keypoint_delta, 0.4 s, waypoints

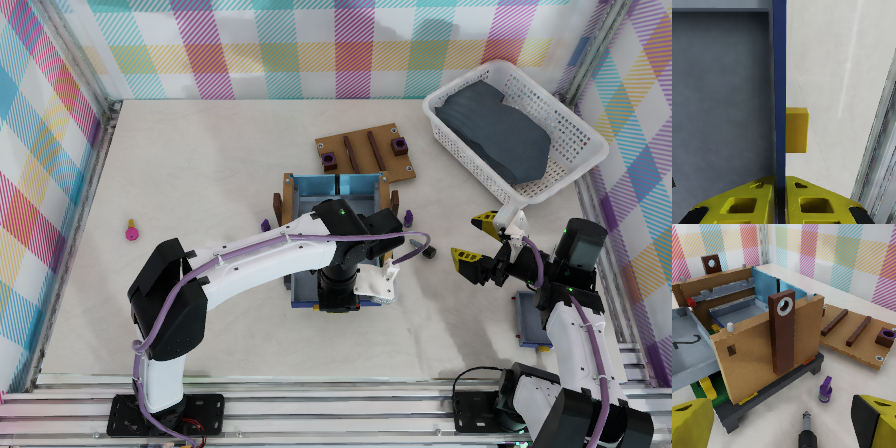R 219 777 420, -79 21 58, 59 0 81, 68. L -8 849 333, -3 100 -4, 3 -4 -100, 5. Camera 967, -1 87 50, 100 1 0

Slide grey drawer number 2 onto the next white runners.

R500500500497500496502500504 L502498510505501515506499505
